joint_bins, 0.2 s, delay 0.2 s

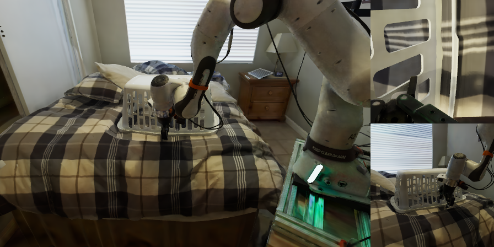R joints 13 44 -11 -108 -44 158 16, 650 -3 67, 23 -38 -90, -47 76 -44, 83. Camera 94 671 566, 49 -74 -46, -83 -56 2

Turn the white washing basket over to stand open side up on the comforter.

126 129 128 130 128 128 126 255
